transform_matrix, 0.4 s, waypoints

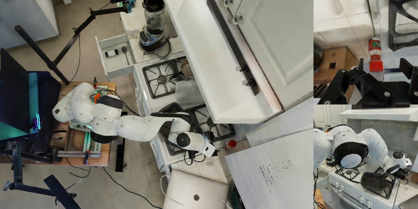R 804 -185 132, 66 8 -75, -11 99 0, 69. Camera 457 -399 1404, -1 34 -94, 100 2 0
matrix: -0.741 -0.110 0.662 0.804 -0.080 0.994 0.077 -0.185 -0.667 0.004 -0.745 0.132; gripper: 0.069

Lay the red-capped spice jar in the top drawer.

matrix: -0.511 -0.109 0.852 0.878 -0.054 0.994 0.095 -0.177 -0.858 0.003 -0.514 0.062; gripper: 0.068
